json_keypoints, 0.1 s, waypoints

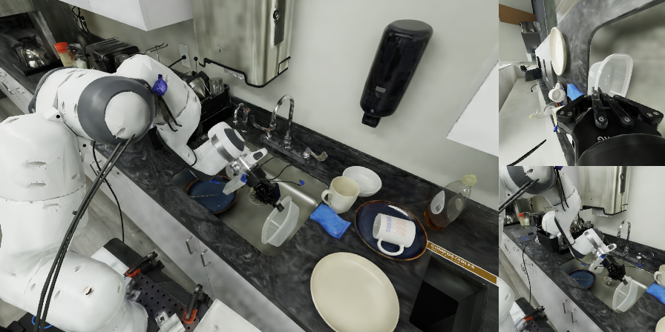R 524 -199 40, -11 -80 -58, 7 58 -81, 5. Camera 35 -391 744, 60 38 -70, 54 -84 0
{"arm": {"points": [536.5, -102.9, 110.1, 522.6, -206.8, 50.3, 524.5, -192.1, 29.8]}}

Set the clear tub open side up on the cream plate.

{"arm": {"points": [521.6, -118.6, 201.2, 511.7, -191.0, 105.4, 513.9, -174.2, 94.6]}}
